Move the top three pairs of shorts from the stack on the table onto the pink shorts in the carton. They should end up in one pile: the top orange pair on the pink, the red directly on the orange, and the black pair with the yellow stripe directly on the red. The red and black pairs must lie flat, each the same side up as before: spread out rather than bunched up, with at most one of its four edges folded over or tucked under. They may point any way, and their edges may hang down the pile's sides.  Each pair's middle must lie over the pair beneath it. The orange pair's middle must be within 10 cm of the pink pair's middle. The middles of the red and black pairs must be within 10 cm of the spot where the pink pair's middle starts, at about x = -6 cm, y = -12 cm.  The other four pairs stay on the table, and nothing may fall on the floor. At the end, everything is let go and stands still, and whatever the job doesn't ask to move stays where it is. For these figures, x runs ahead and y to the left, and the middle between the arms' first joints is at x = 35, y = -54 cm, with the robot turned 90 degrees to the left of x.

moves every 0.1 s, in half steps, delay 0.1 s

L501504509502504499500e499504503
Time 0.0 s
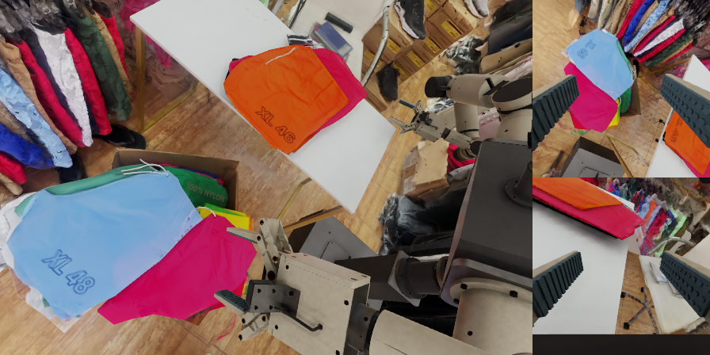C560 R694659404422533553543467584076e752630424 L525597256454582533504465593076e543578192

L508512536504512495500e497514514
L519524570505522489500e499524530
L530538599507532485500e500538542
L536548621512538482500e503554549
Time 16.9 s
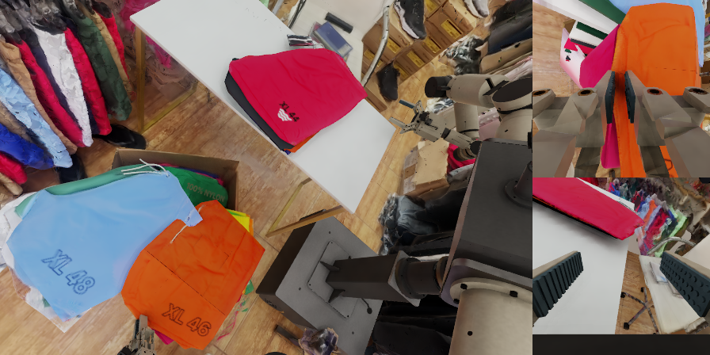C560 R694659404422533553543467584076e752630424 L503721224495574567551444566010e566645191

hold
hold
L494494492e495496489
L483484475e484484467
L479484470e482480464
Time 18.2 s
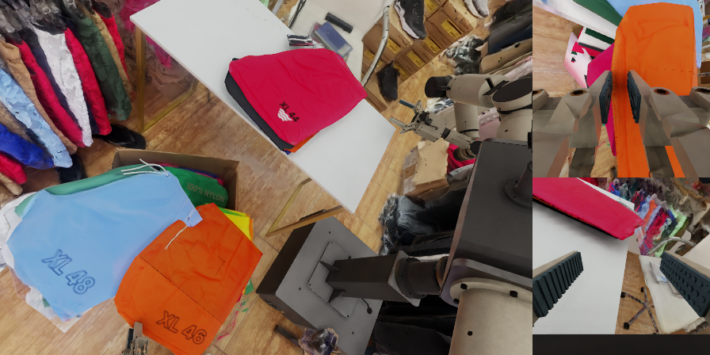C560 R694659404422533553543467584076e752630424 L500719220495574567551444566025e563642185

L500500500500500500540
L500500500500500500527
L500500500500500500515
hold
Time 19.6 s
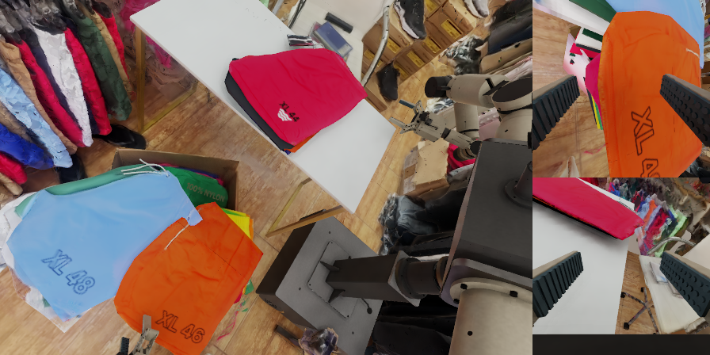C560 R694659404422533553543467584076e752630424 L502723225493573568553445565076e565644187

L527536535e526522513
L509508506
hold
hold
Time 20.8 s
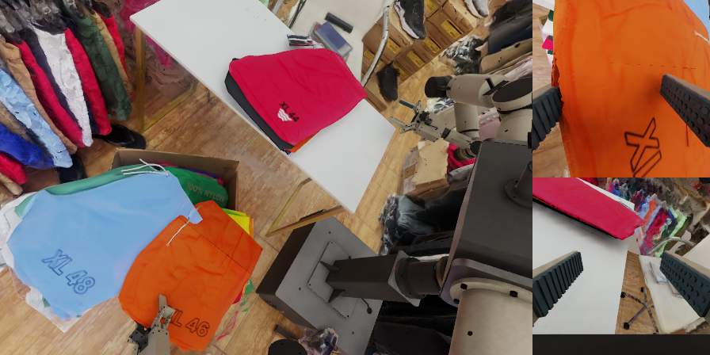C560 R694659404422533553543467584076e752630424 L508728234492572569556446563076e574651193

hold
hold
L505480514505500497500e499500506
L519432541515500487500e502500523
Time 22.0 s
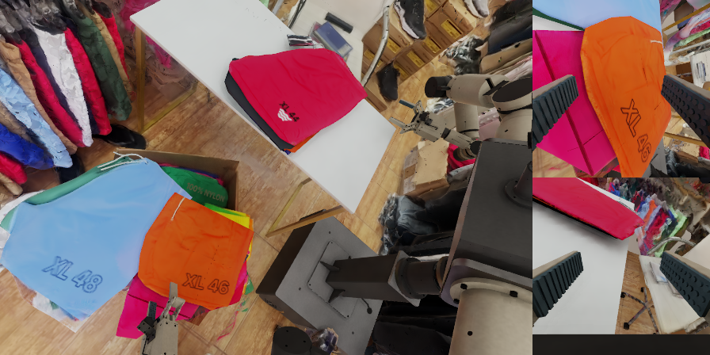C560 R694659404422533553543467584076e752630424 L514711244500564577549433555077e575652199

hold
hold
hold
hold
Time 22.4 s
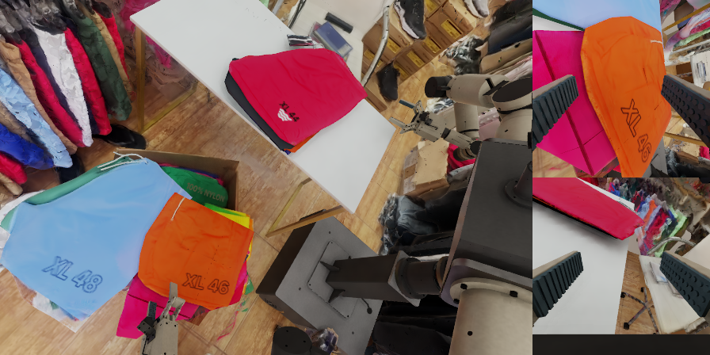C560 R694659404422533553543467584076e752630424 L514711244500564577550433555077e575652199

hold
hold
L499500498500500500460
L500500500500500500460
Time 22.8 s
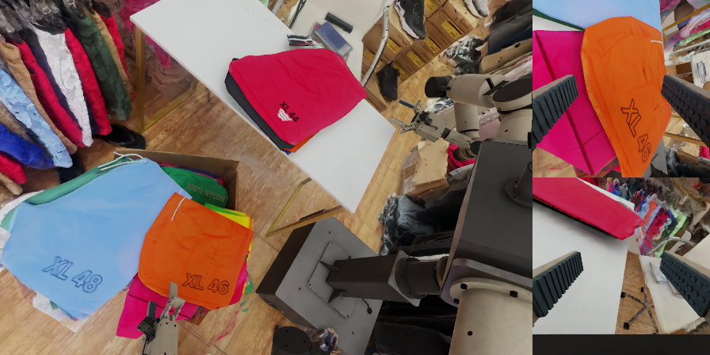C560 R694659404422533553543467584076e752630424 L514711243500564577550433555073e575652199

L500500500500500500460
L500500500499500498474
L500500500500500500489
hold
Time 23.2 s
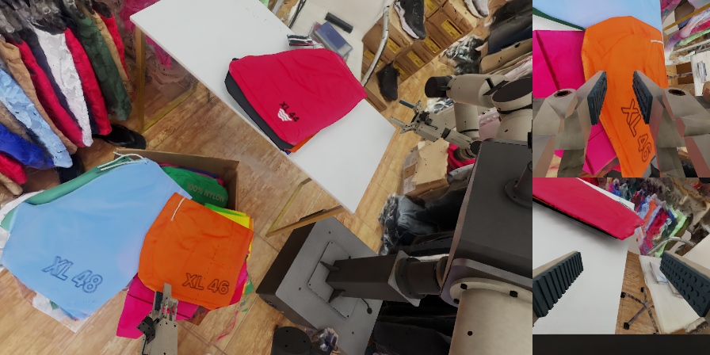C560 R694659404422533553543467584076e752630424 L514711243500564577549433556027e575651199

hold
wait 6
L502500499499498498500e502502503
L507504495494494499500e516508513
L513510491492488498500e533518523
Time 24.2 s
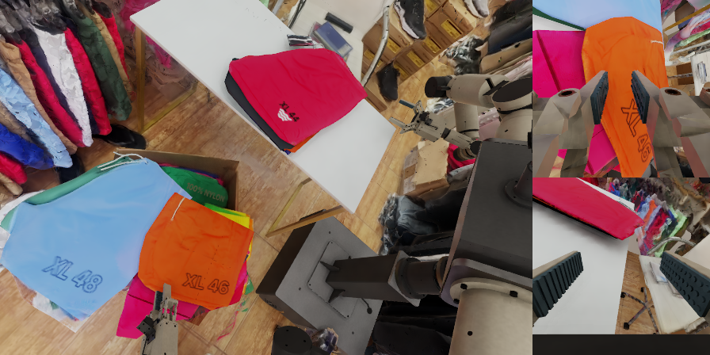C560 R694659404422533553543467584076e752630424 L514711243499564576549434557024e577652200

L522512487491482497500e546522531
L531512481489478495500e557524536
L536510475488476494500e558522535
L537508472490476492500e556516532
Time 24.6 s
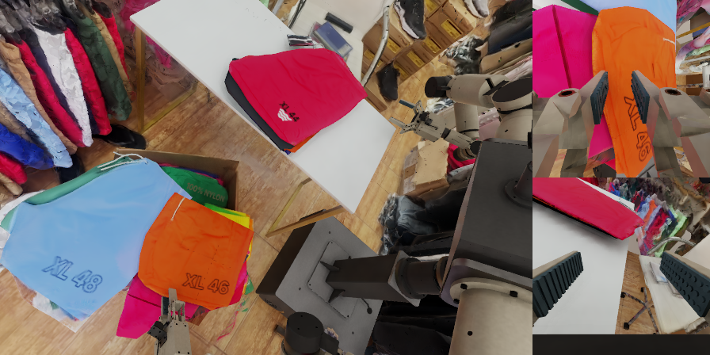C560 R694659404422533553543467584076e752630424 L519714239490570570538438568024e586656206

L533506477494480495500e546512524
L521502485496488498500e529508514
L510502493e512502506
hold
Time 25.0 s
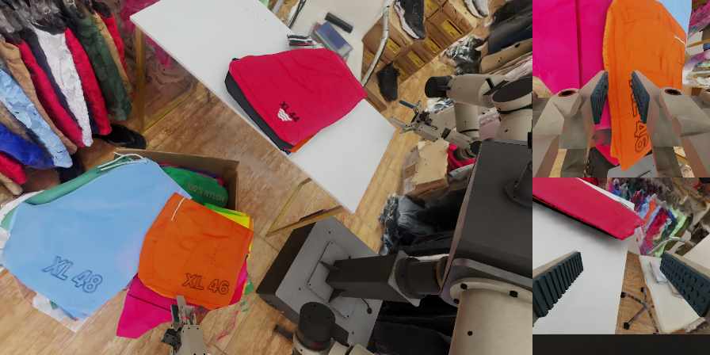C560 R694659404422533553543467584076e752630424 L524715235484574566528440575024e594659211

hold
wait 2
L499510506e500498507
L500530517e499494520
L502532520e500494522
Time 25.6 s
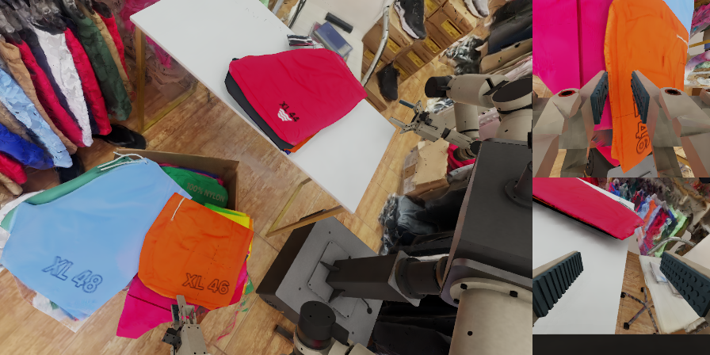C560 R694659404422533553543467584076e752630424 L524717236484574565528440575024e595658212

L501514512e500498510
hold
hold
hold
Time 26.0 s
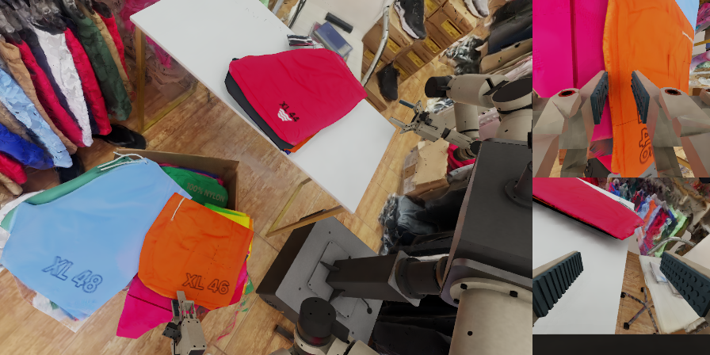C560 R694659404422533553543467584076e752630424 L525720238484574565528440575024e595658214

hold
L500500500500500500477
L500500500500500500477
L500500500500500500487
hold
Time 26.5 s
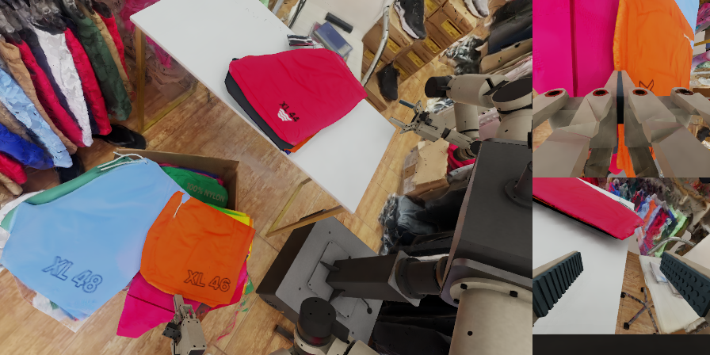C560 R694659404422533553543467584076e752630424 L525720238484574565528440575000e595658214

hold
hold
hold
hold
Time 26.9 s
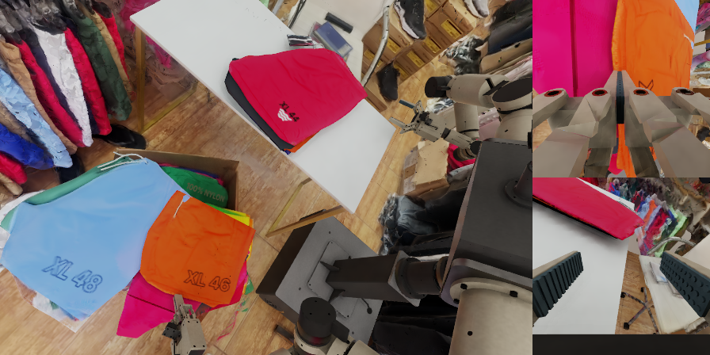C560 R694659404422533553543467584076e752630424 L525720238484574565528440575000e595658214

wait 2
L500500500500500500523
L500500500500500500523
L500500500500500500519
hold
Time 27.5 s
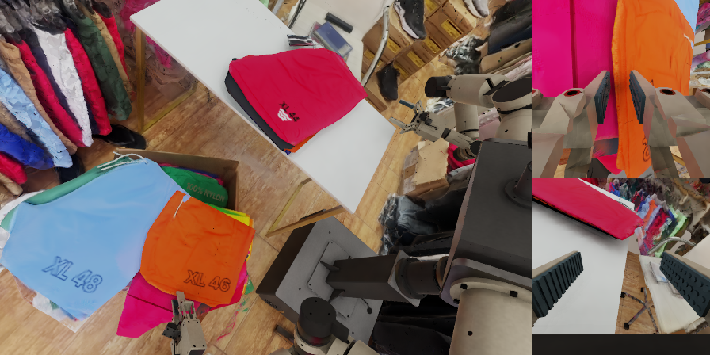C560 R694659404422533553543467584076e752630424 L525720238484574565528440575021e595658214

hold
hold
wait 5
L501498509499496506500e511498519
L505496518499492513500e535492551
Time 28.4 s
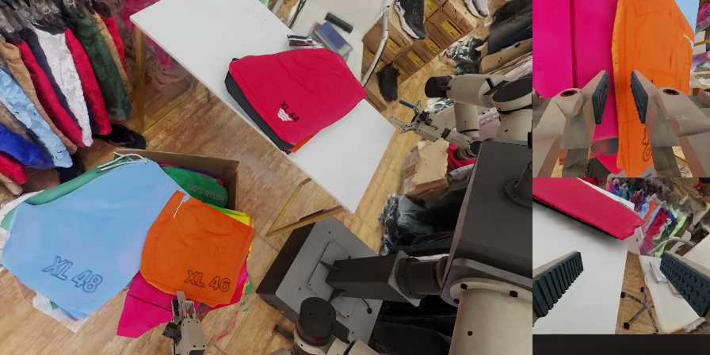C560 R694659404422533553543467584076e752630424 L525720238483574565528440575023e595658215

L513496518499492513500e538490554
L510498510499496506500e522494528
L502500503
hold
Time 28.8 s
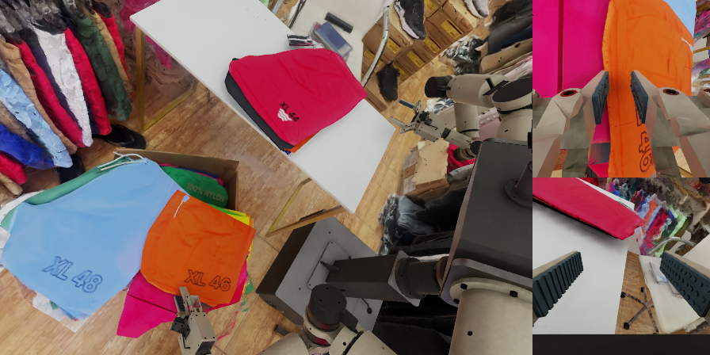C560 R694659404422533553543467584076e752630424 L526719241475573564529443577023e600656223

hold
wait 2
L500500500500500500478
L500500500500500500478
L500500500500500500488
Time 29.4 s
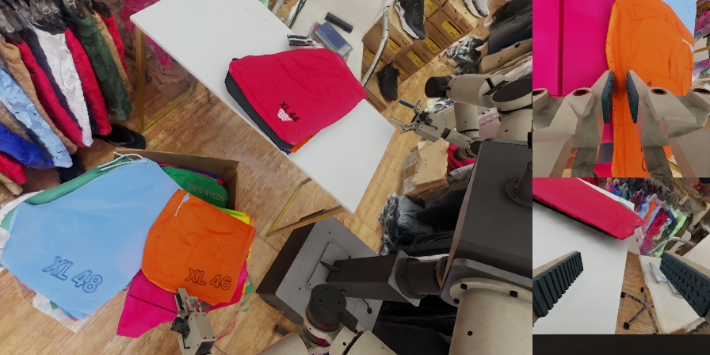C560 R694659404422533553543467584076e752630424 L526719241476573564529443577011e600656223

L500500500500500500492
L500500500500500500493
L500500500500500500492
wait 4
L505492507511498495493e490500492
L508464519537498484493e463502472
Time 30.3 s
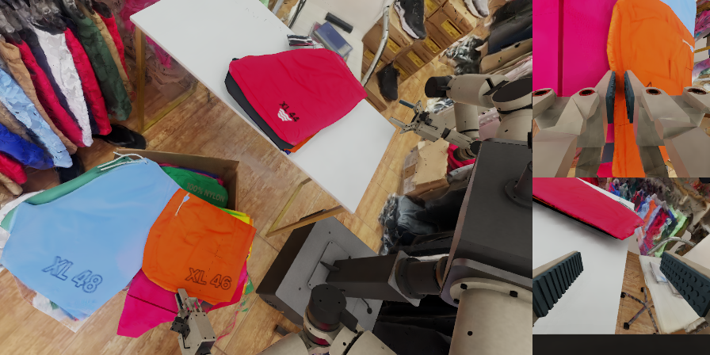C560 R694659404422533553543467584076e752630424 L526719241476572565528441576009e599656222

L506432520554500480493e443500457
L498432508544500486492e453498464
L494468499519498496492e480498485
L498496497
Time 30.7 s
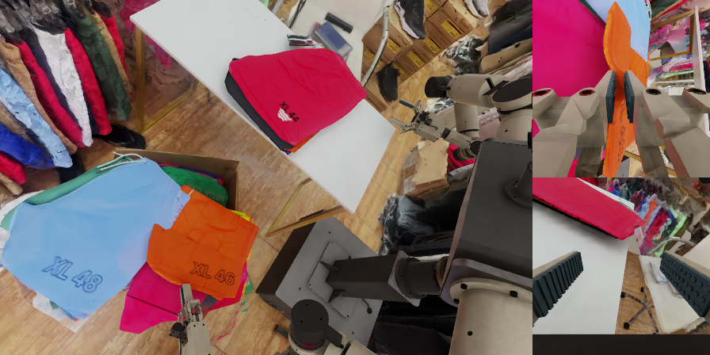C560 R694659404422533553543467584076e752630424 L527708244483552584520418554009e591656216

hold
hold
hold
L502488506497502499493
L504478509
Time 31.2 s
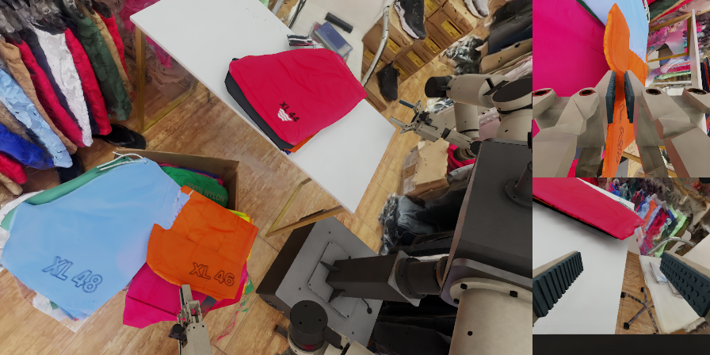C560 R694659404422533553543467584076e752630424 L527707244482551584520418554009e591656216

L502474510497500502493e522508500
L504476509e530512494
L510480510496500501493
L505476511496500501493
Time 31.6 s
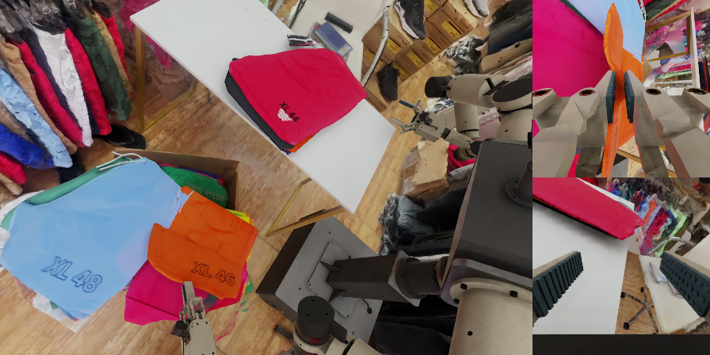C560 R694659404422533553543467584076e752630424 L528702247482553583521420556009e595657217

L504474512496500501493e514504500
L504478509e517508493
L508482509496502501493
L505480511
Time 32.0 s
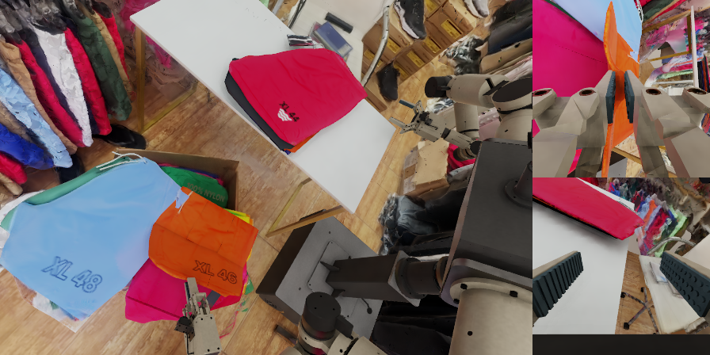C560 R694659404422533553543467584076e752630424 L529697249482556581521422558009e597658218

L505476514497500502493
L505476514
L505476514497500502493
L505478514
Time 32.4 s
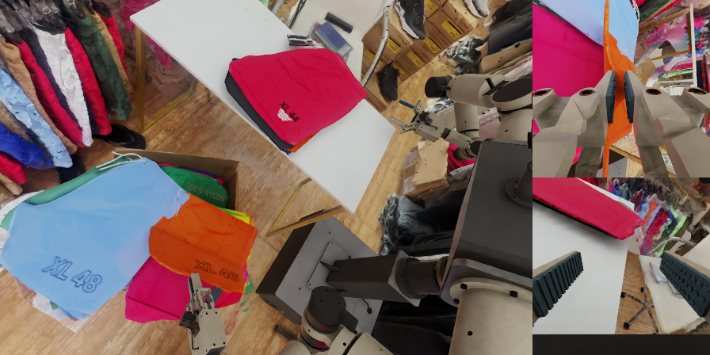C560 R694659404422533553543467584076e752630424 L530692251481557580522423560009e598657221

L506478515496500501493
L506478515
L507478517497500502493e512500504
L507478517497500502493e514502503
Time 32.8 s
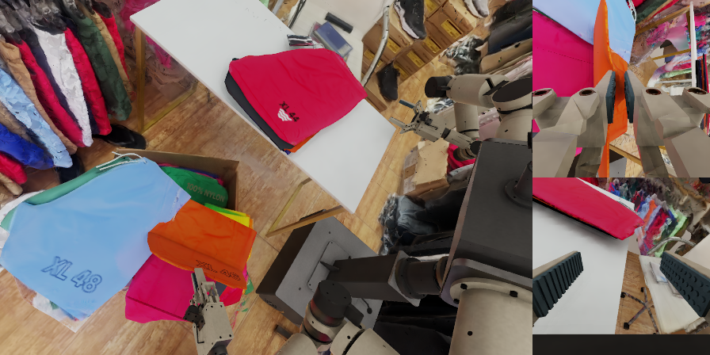C560 R694659404422533553543467584076e752630424 L531687255481559578523425562009e599655224

L509480516496500501493
L506480515496500501493
L507480517497500502493
L508480519497500502493
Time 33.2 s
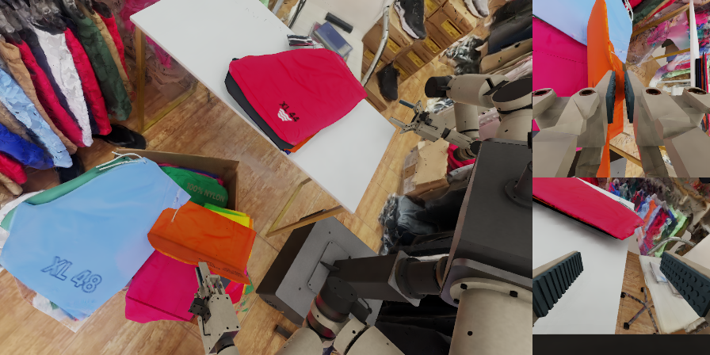C560 R694659404422533553543467584076e752630424 L533683258480562576524428565009e601655226

L509482520496500501493e512502499
L509482520e513504494
L510484518496500501493
L507482517494500502493
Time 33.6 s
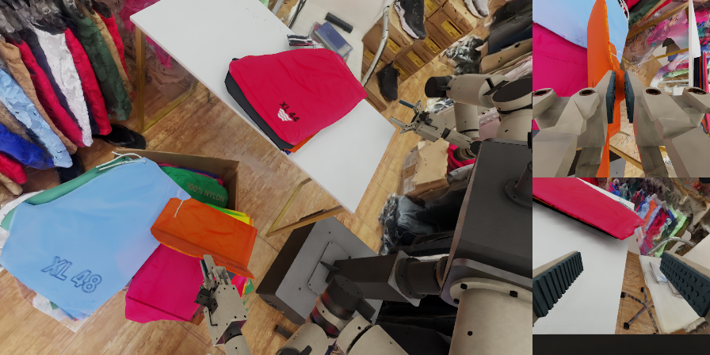C560 R694659404422533553543467584076e752630424 L535679262480564574524430567009e604655227

L508482519
L509484520498500501493e510506490
L510484522497500502493e511508485
L511486519
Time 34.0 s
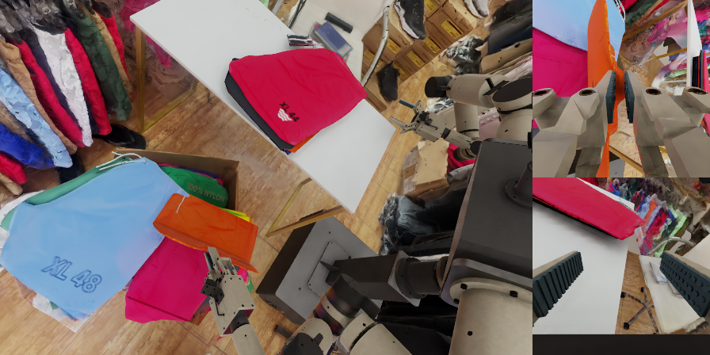C560 R694659404422533553543467584076e752630424 L537675266479565573525432569009e605654228

L509484520496500501493
L509486520
L510486522498500501493e504508481
L509486523497500502493e502512472
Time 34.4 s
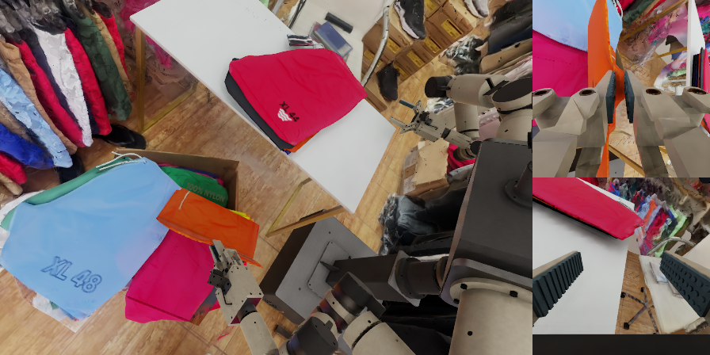C560 R694659404422533553543467584076e752630424 L539672271478567571526434570009e607653229

L511490519
L509486520496500501493
L510486522
L510486522498500501493e492508479
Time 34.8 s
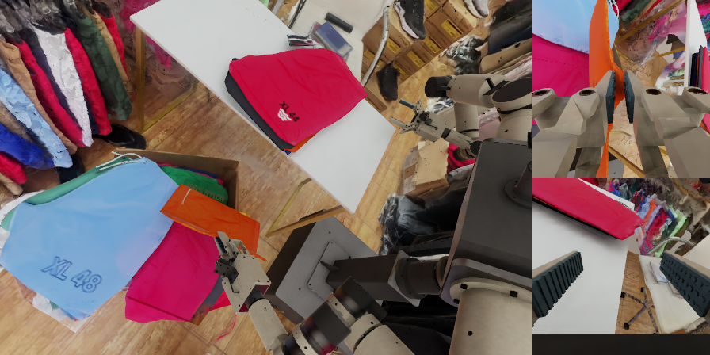C560 R694659404422533553543467584076e752630424 L541669275477569569526436572009e607654227

L509486520497500502493e488512469
L510490518
L510488522497500499493
L509486523497500499493e486500490
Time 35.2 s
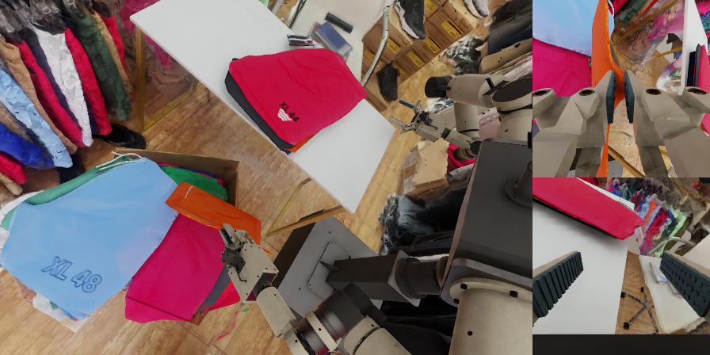C560 R694659404422533553543467584076e752630424 L543666280477570568527438574009e607655225

L509486523497500502493e483504483
L508490519
L509486520498500501493
L509484520497500499493e481496496
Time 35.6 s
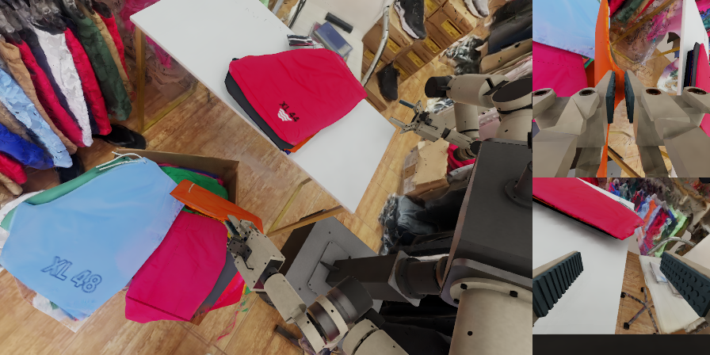C560 R694659404422533553543467584076e752630424 L545663285476571566527440575009e604655224

L509484520496502501493e475498488
L506486520
L508484521
L509486520498500501493
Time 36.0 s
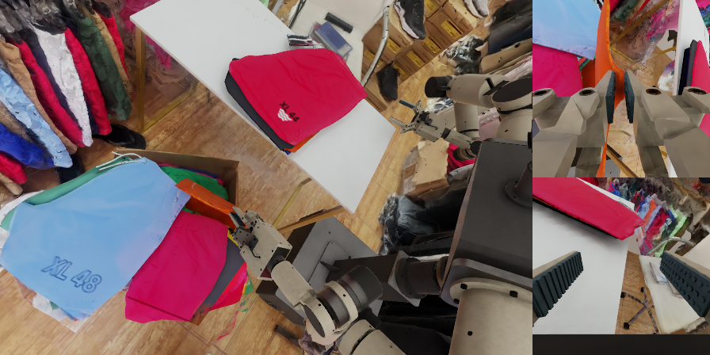C560 R694659404422533553543467584076e752630424 L546660289476572565528441576009e601653224

L508484519e477494494
L508482519498500501493e469494490
L504482517
L506480520498500501493
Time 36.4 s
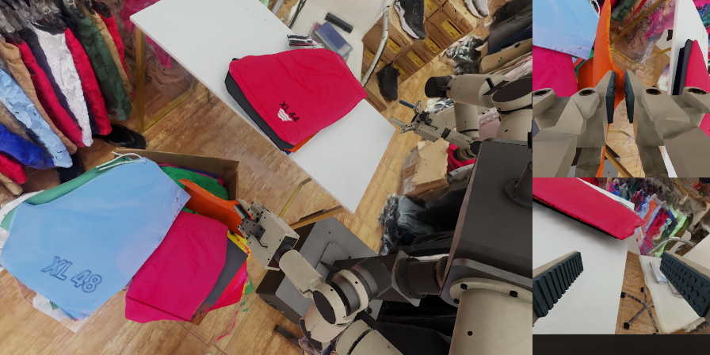C560 R694659404422533553543467584076e752630424 L549656293476573564529442577009e597652225

L508480519
L508482519498500501493e474488501
L507482517e467488498
L503480515497498502493
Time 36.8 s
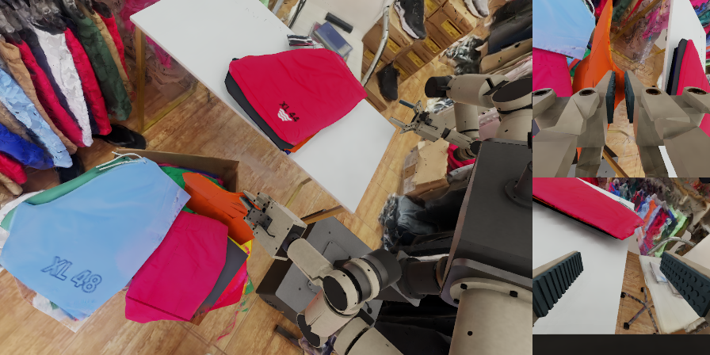C560 R694659404422533553543467584076e752630424 L550653297476574563529443577009e595649227

L506478515
L507476517
L506476515e470482506
L506478515498500501493e467482501
